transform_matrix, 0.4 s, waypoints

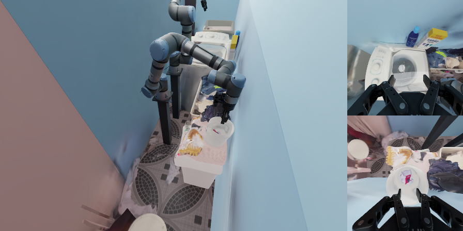R 546 -595 966, -7 -4 -100, 0 100 -4, 50. L 252 629 1297, 41 -2 -91, -2 -100 1, 88. Camera 440 -1329 1738, -20 66 -73, 97 26 -4
right matrix: -0.998 -0.001 -0.070 0.546 0.002 0.999 -0.035 -0.595 0.070 -0.035 -0.997 0.966; gripper: 0.050
left matrix: 0.913 -0.020 0.407 0.252 -0.014 -1.000 -0.017 0.629 0.407 0.010 -0.913 1.297; gripper: 0.088

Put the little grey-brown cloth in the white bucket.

right matrix: -0.998 0.000 -0.069 0.546 0.002 0.999 -0.034 -0.595 0.069 -0.035 -0.997 0.966
left matrix: 0.986 -0.038 0.164 0.200 -0.037 -0.999 -0.009 0.734 0.164 0.003 -0.987 1.115
